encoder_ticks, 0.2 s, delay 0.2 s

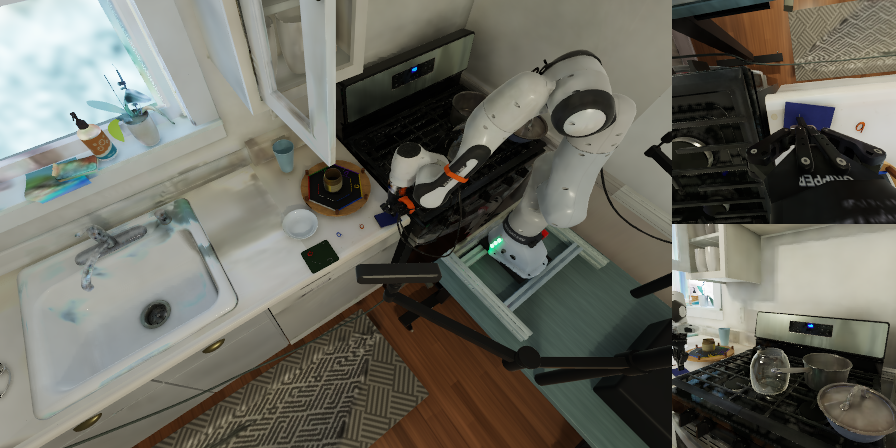R joints 48 9 -4 -147 0 155 51, 309 -321 32, -2 1 -100, 99 -10 -2, 1. Camera 867 132 1056, -28 -44 -85, -84 54 0
2594,2148,2001,374,2046,3813,2625,1

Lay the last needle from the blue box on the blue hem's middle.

2570,2289,2003,661,2065,3676,2538,0
